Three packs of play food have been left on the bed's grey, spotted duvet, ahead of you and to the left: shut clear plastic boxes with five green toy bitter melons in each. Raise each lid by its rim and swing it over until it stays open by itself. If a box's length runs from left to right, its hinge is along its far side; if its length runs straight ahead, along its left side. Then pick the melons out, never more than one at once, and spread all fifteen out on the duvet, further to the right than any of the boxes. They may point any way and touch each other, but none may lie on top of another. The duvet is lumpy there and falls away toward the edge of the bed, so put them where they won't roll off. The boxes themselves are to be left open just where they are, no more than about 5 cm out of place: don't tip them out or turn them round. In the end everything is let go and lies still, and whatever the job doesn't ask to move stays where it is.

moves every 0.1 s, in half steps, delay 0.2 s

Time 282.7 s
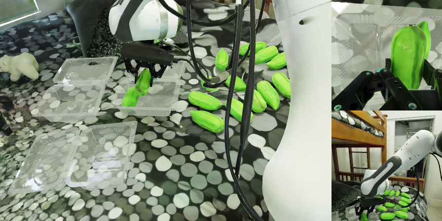C542 R464657458479598502403479513047e525531368

R503496500
hold
R500504503
R499504504
R497504506
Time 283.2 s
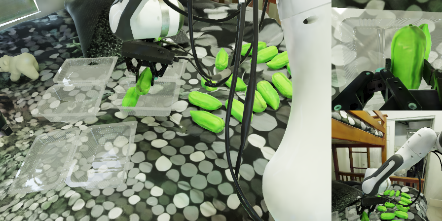C542 R465655457479598502403479514047e526529367

R497504506
R497504506
R497504506
R497504506
R497504503
R497504503
R497504503
R503464509
R508424514
R525414531504500496490
R542416540504502493490
R557438548504504490490
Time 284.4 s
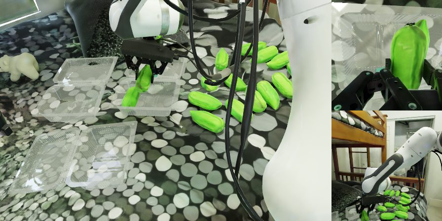C542 R465654459479598504403478514047e526529367

R564462552504504490490
R566480553504504490490
R564488558504504490490
R561490560504506490490
R558492566504506490490
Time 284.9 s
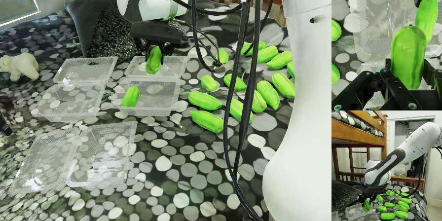C542 R476643470484598512403482515047e528526365

R557494570506506492490
R557496573506504492490
R558496574506504492490
R558496574506506492490
R558496574506506492490
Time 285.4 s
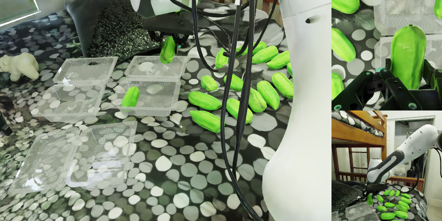C542 R488641482491598519402487517047e529529368

R557496576506506492490
R557496576507504490490
R558496577507504490490
R560498576507506490490
R558498577509506492490
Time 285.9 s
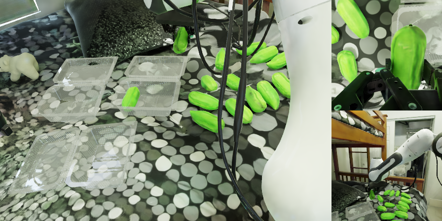C542 R498640494496597525402491519047e530533371

R558498577507506493490
R560498579509506492490
R560506579509506492490
R560516579509506492490
R551538570509506492490
